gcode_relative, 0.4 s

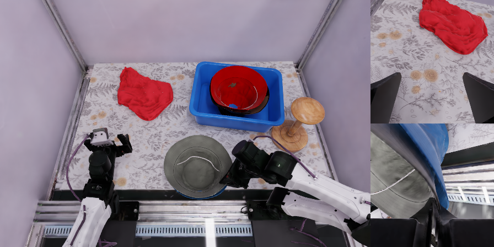R 80 -107 137, 23 43 -87, -43 -76 -49, 2. L 259 308 128, 99 7 -14, 9 -98 15, 92. Camera -186 16 976, 51 1 -86, 0 -100 -2

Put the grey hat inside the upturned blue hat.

T1 G91 G1 X-0.9 Y-1.4 Z-7.1 A0.1 B-0.1 C0.0 S0.0
